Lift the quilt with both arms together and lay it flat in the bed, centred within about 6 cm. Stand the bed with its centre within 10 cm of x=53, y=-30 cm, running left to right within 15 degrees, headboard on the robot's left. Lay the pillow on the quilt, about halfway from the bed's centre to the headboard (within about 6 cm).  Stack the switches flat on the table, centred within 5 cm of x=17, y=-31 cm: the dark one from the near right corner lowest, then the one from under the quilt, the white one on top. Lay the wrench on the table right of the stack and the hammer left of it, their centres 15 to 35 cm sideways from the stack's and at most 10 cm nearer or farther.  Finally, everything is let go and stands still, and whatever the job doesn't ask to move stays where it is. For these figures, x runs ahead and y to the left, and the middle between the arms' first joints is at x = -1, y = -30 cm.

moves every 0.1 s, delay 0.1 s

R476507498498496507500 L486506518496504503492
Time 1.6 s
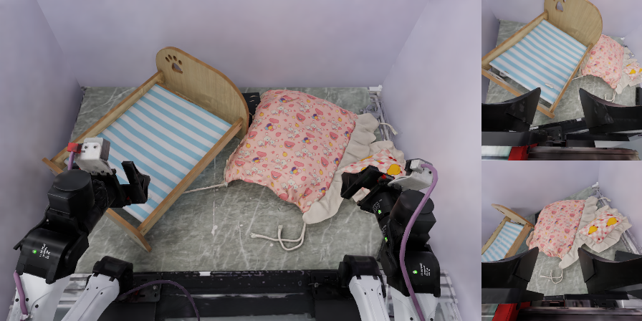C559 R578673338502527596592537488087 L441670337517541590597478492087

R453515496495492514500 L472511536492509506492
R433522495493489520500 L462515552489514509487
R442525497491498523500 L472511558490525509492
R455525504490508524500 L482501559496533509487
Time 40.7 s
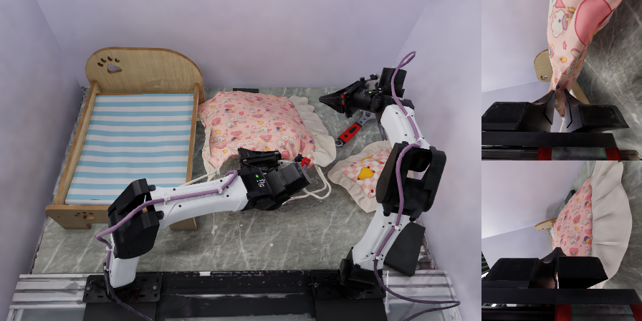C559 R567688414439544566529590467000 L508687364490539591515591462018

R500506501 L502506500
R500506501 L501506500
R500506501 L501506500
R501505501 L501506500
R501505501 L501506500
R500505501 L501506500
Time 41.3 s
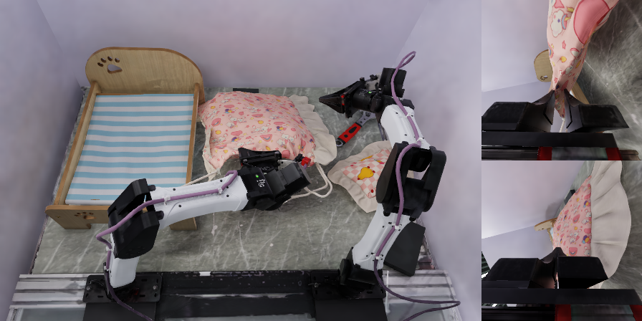C559 R567689414439545566529590467000 L508687364490539591516591463018

R500504501 L501506500
R501502500 L500505500
L500505500
L500505500
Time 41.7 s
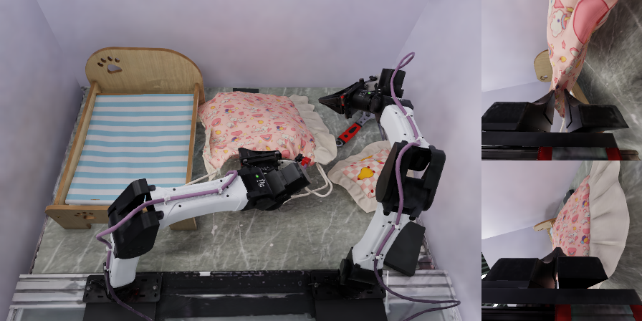C559 R567690415439545565529589466000 L508687364490539591516591462018

L500505500
R502511500494496502540 L500505500
R503522500488491504540 L500505500
R504531500483487506540 L500504499
R504531498482484507540 L500504499
R499528492483484508540 L500504499
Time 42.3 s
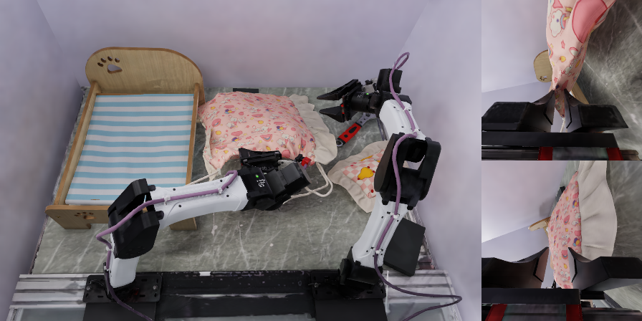C559 R569699417435551556530585457049 L508688364490540591516591462017

R494522489486485508530 L500503500
R492514487489487508509 L500503500
R491509489492490508500
R491504492495492507500
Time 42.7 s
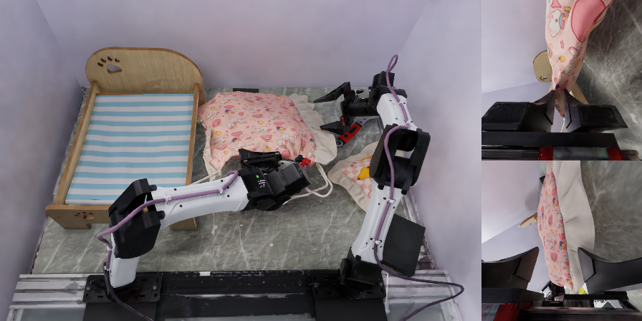C559 R569711416427556539532579447086 L508688364490540591515591461017

R491501494496493506500
R491498497498494506500
R491496499499495505500
R491496498499495505500
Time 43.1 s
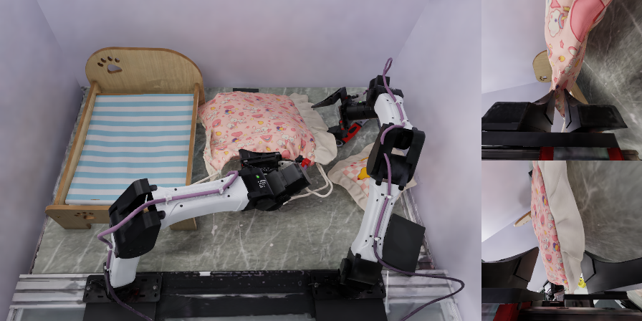C559 R569715415424556532532576444086 L508689364490540591515591461017

R491495499499496505500
R491496500499496505500
R491495499499496506500
R492493499500497505500
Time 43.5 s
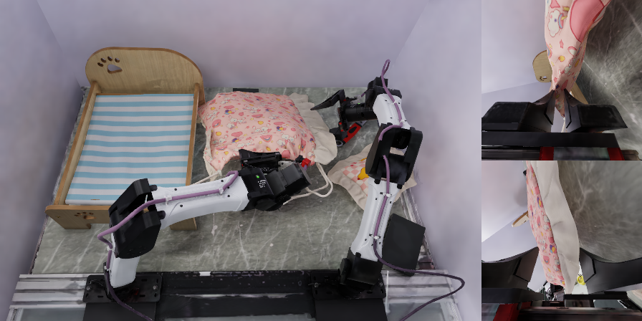C559 R569718415423557530533575442086 L508689364490540591515591461017

R492490499501497505500
R492487499501498505500
R492487499501498505500
R492487500501498505500
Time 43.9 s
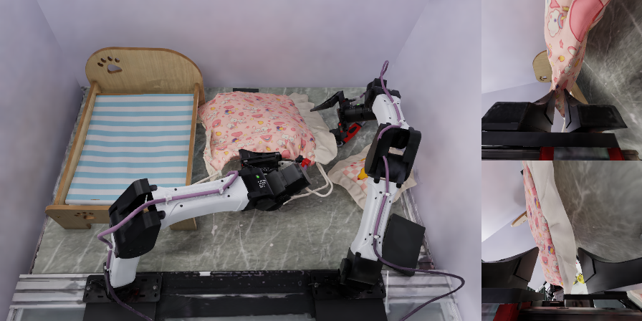C559 R569719414423556528533574442086 L508689364490540591515591461017

R492487500501498505500
R493488500501498504500
R494492500501498503500
R496497499
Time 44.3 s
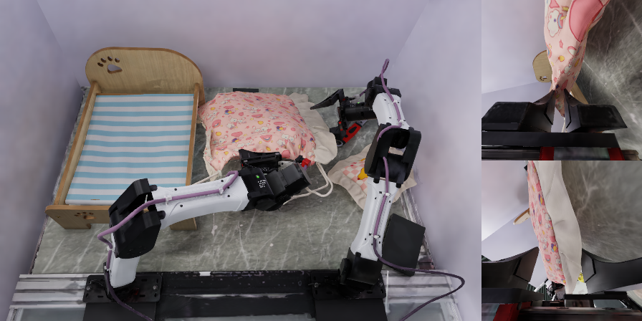C559 R568716415421554528531576443086 L508689364490541591515591461016

R498500499
R500502500
R501502501
hold
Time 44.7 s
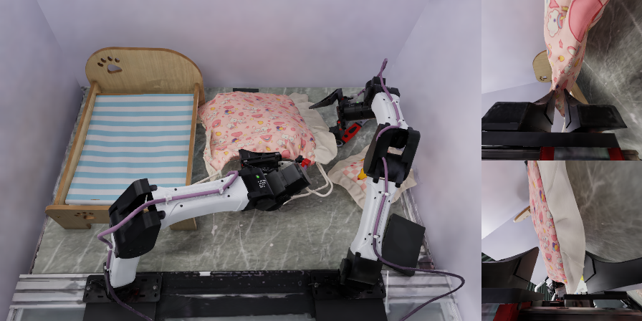C559 R567716414419552527530576443086 L508689364490541591515591461016

hold
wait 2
R493503505
R485505510
R477508514501500498500
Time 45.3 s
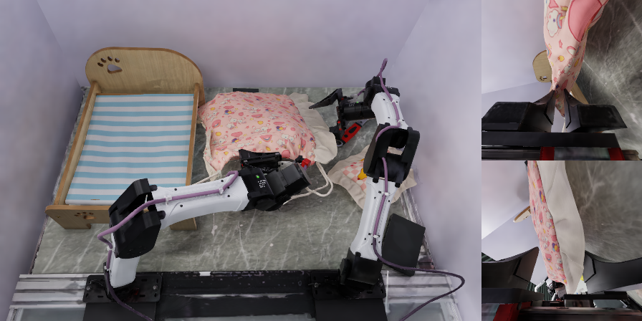C559 R566716415419552527531577443086 L508689364490541591515591461016

R472510518
R472510520
R475510522501502497500
R479511523500503497500
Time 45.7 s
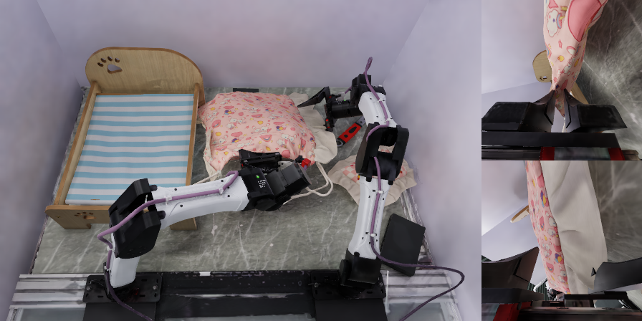C559 R557718418418552525532577445086 L508689364490541591515591461016

R480512523500503496500
R480513522500504496500
R478513521500504496500
R486510517500504496500
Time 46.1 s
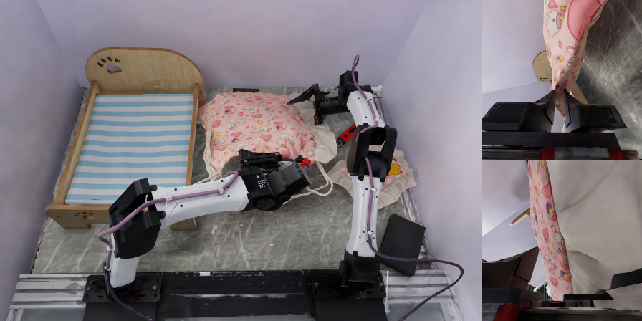C559 R549720423418552524532577445086 L508689364490541591515591461016

R494507514501504496500
R502505511501504496460
R505504509501504496460
R506504508501504496460
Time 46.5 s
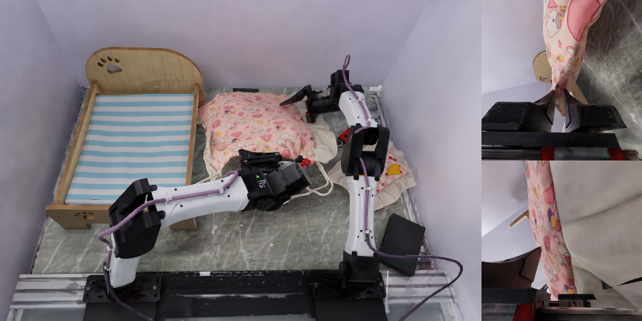C559 R544721424418552524533577445063 L508689364490541591515591461016

R505506506500503496460
R505506506500503496460
R505507505500503496460
R505507504500502496460
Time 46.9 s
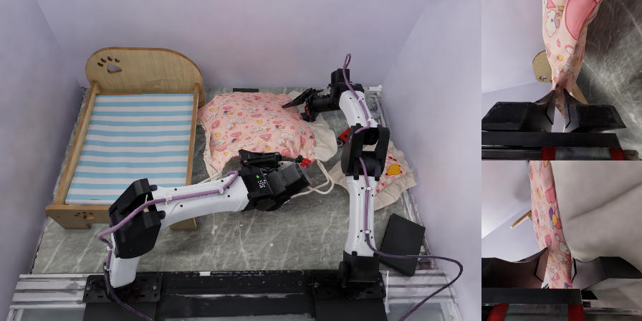C559 R544720425418552524532577445041 L508689364490541591516591461015

R505507503500502496461
R507508502503503497490 L500507497
R509510501506503498490 L501515493
R512511498511504498490 L501528488
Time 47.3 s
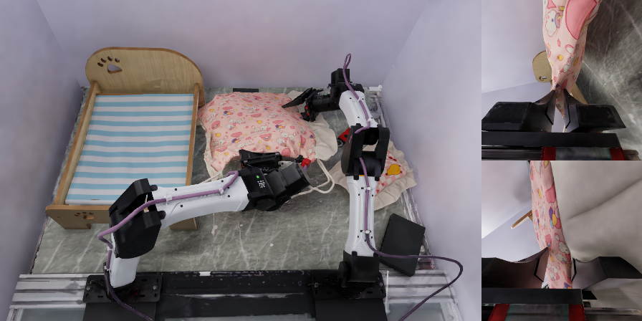C559 R544721426418551525531578446041 L508690364491541591516591461015

R516511497515506498490 L503537483
R516508498513505497490 L503530486
R519506498514506497490 L504532488501499499487
R520504498515506498490 L504534489502499498488
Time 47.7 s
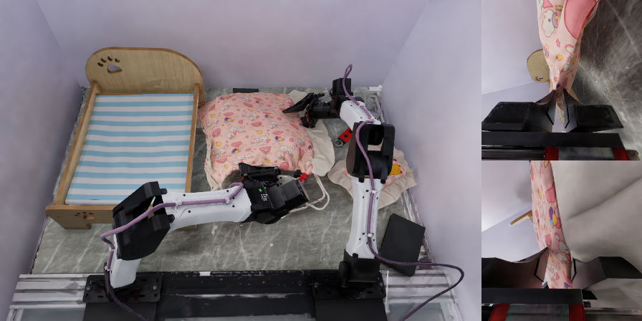C559 R545725424418547533529584454041 L508699360491542590513590460013

R521503496515507498490 L503535488502499499488
R521501496515506498490 L503536489
R519499497514506498490 L502532492
R517498497513506498490 L500529492
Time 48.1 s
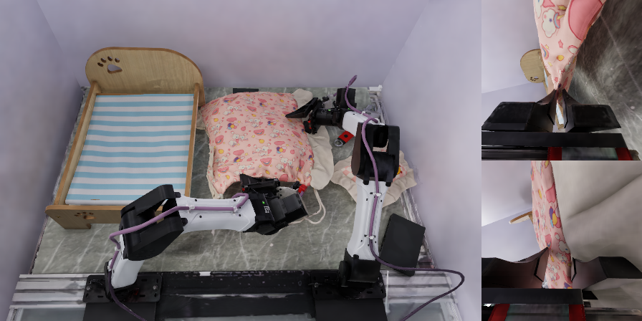C559 R548728422419542542527589464040 L509710357491541591514591460011

R516497497512505498490 L500526492
R513496498509504498490 L500519494
R513495499508503498490 L500517495
R513495498507503498490 L500516495
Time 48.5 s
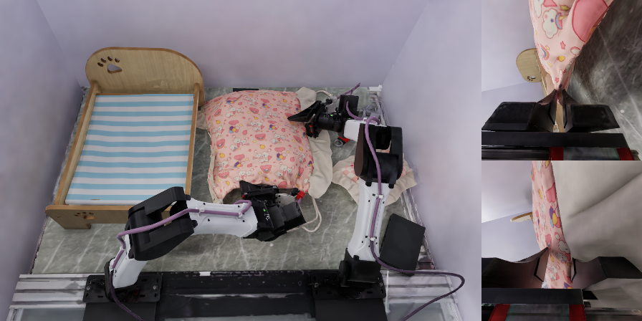C559 R550729421421538548526592471040 L509716355490540591515591461009

R513496497507503498490 L500517494
R513496496507503498490 L500517494
R513496496506503498490 L500516494
R513496496506503498490 L499516495
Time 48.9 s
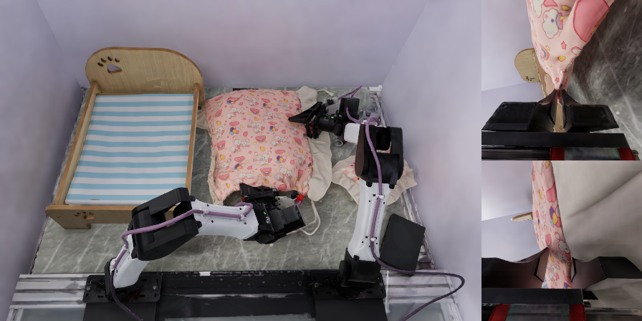C559 R550729421421535550525593475040 L509719355490540591515591462009

R513496496506503497490 L499516495
R513496496505503497490 L499514495
R512495496504503497490 L499511495
R511495497503502497490 L499508496
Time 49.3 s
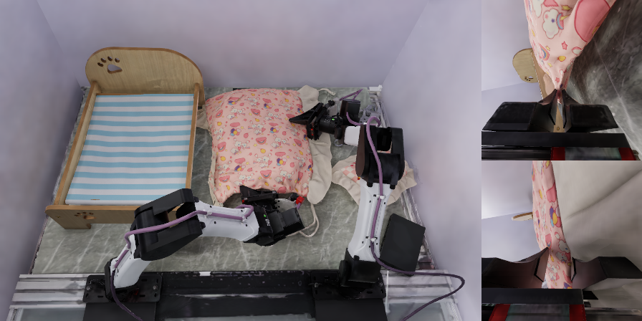C559 R551729421422533552525594478040 L509721354490540591515591462008

R511495497502502497490 L498507496499499500540
R510495498502502497490 L498507496499499500540
R509495497502502498490 L498507496499500501540
R503496497 L499507496498501502540
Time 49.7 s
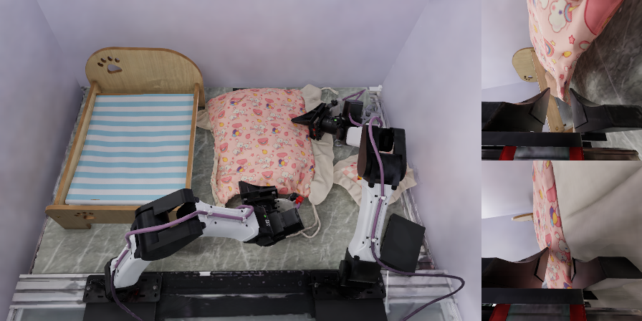C559 R554729421424534555527594480040 L509722354490539591517591463046

R496496497 L500507497498501502538
R493496497 L500505498498501501524
R493496497 L500503498
R493496498 L501501499
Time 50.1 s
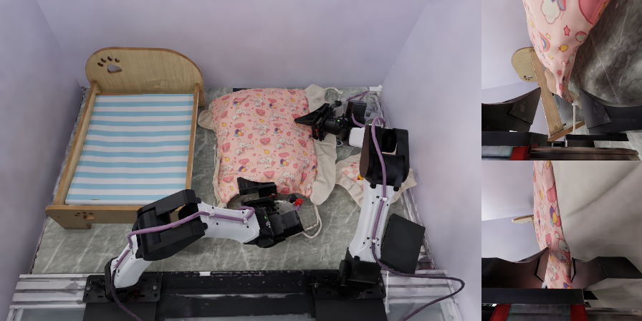C559 R556729421425534557528594480040 L509723354489539591515591462086

R494496498
R496497498
R497497498
R497497498
R497497498
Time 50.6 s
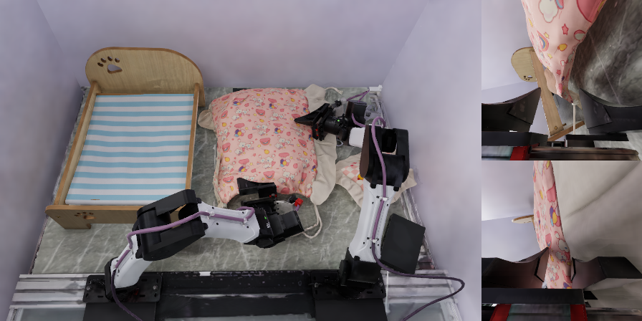C559 R556729421425534557528594480039 L509723353489540591515591462086

R497497499
R497498499
R498498499
R498498499
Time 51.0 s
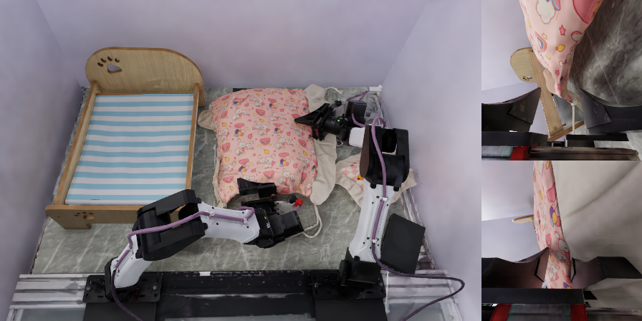C559 R556729421425534557527594479039 L509724353490541591515591461086

R498498499
R498498499
R498498499
R498498499
R498498499
R498498499
R498498499
R499498499
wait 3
L504502510495496496500
L508505519489492491500
L508506529488492490500
L503511534490492492500
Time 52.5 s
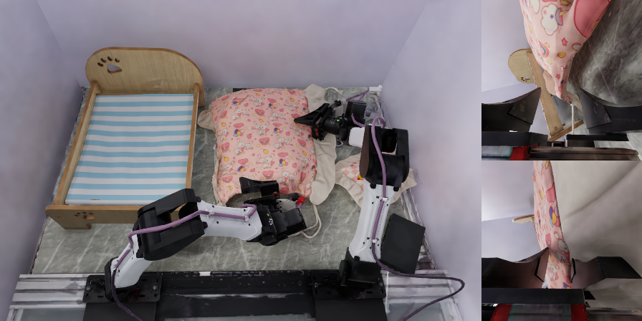C559 R555729421425534556527594479039 L512722355491545589520588457086

L492517534492494498500
L492519532494497501500
L497515523496500501500
L502509516
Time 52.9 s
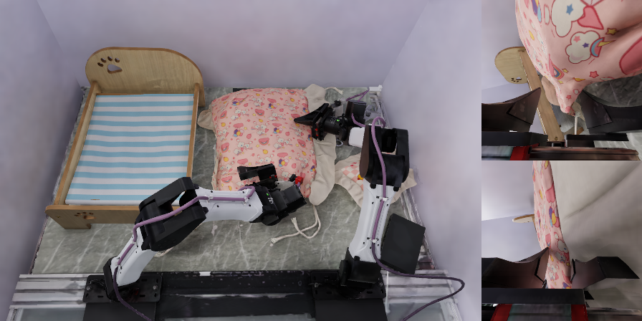C559 R555729420424534556527594479039 L510724364487551585526584453086

L505505510499501499460
L504505506500500500460
L503505506500500500460
L503503507501499499460
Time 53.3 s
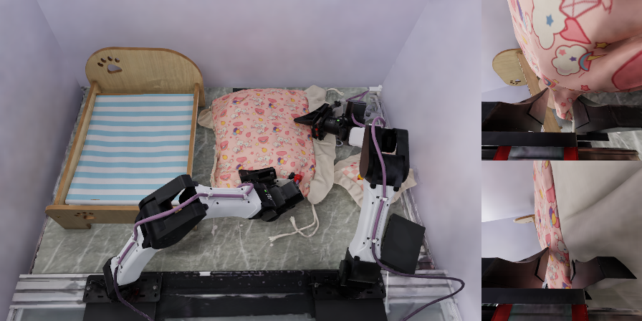C559 R555728420424534556526594477039 L510725365487553584525583451046

L503502507501499498460
R500503501 L504501506501499497464
R500504501 L505500505501499496465
R500504500 L506499505501499495466
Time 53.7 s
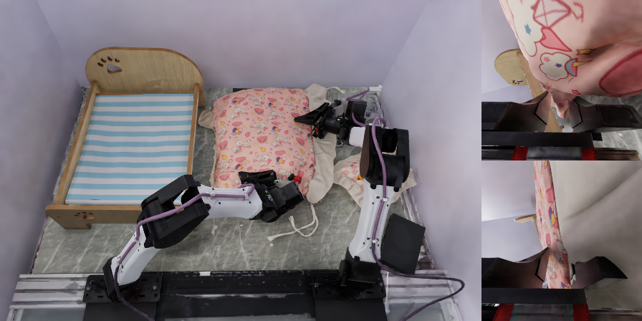C559 R555727421424534556526594479038 L509726366486552584522585451036

R500504500 L505499505500499495466
R500490498 L505485503501499495490
R500477497 L505470501501499496490
R500464495500499501490 L505458499502499496490
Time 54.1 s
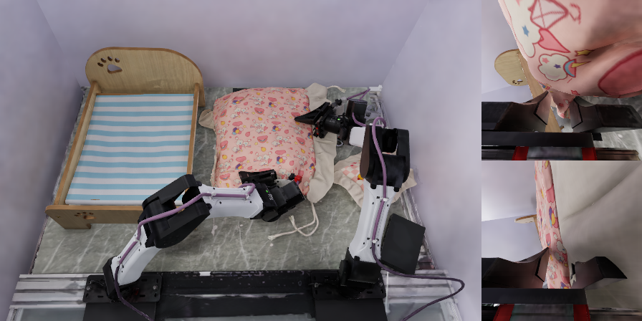C559 R556727421425534557526594479038 L510726366485552584522584451035

R499452493 L504448497503499497490
R496446491501497503490 L502441495503500497467
R493442489501496504466 L500435493504500498469
R491439488501495506466 L498432492504500498469
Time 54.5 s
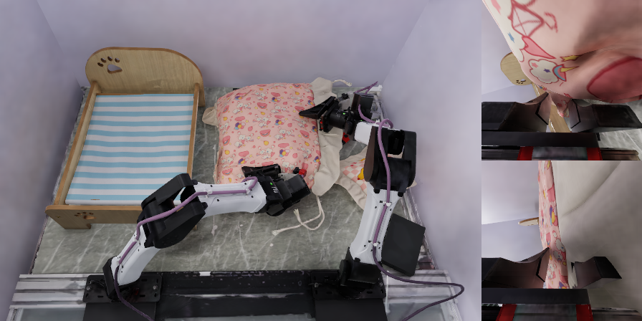C559 R558718421428536560529593479036 L512718367485553583522584450032

R490437488501494506466 L498431491505500499469
R489437487501493506490 L497431490506500499490
R488437487501493507490 L497432489506500499490
R488450486501493507490 L495445491506499499490
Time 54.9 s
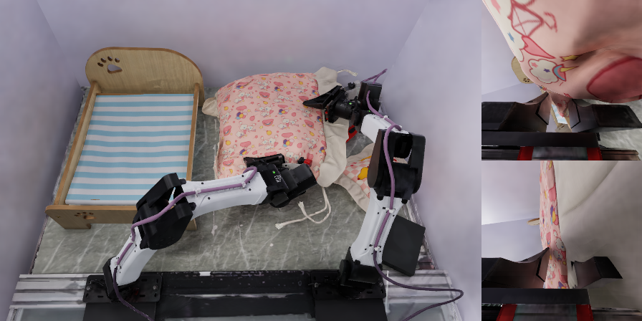C559 R559705421429535561528594480036 L512704366485554583522584450032

R488463487501493507490 L494458492506499499490
R488474488500493506490 L494470493506499499490
R487479489500492506490 L495476494506499498490
R487479489500492506490 L495476494506499498490
